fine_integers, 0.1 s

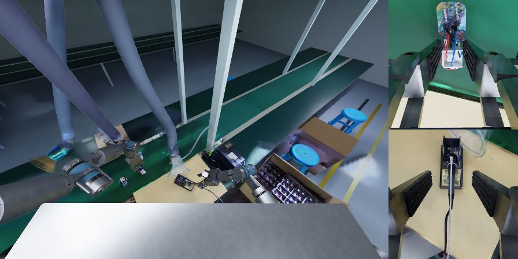R 377 -23 182, 23 50 -83, 91 -42 1, 55. L 498 415 55, 1 0 -100, 81 -59 1, 29. Base. Camera 52 0 1053, 66 0 -75, 0 -100 0
37683,-2257,18155,-23084,-14866,-6985,5479,49838,41494,5542,27926,14213,83,2869,0,0,0

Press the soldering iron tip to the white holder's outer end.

37587,-2235,17361,-23083,-14865,-6986,5587,50696,41530,5114,27927,14198,78,2593,0,0,2
